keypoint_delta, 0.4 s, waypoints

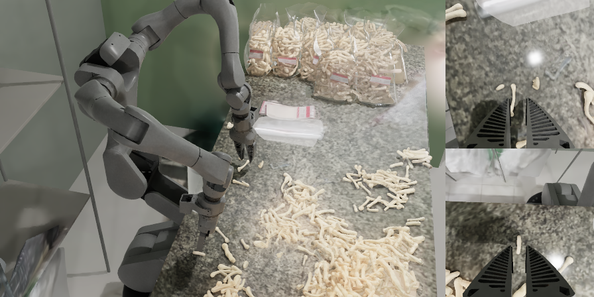R -73 1431 1241, -17 99 3, 20 0 98, 26. L 95 1429 1692, 11 99 12, 86 -4 -50, 31. Camera 1481, 0 63 77, 100 0 0

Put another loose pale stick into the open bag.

R500500500499500496501500504 L488504495499502498496498511
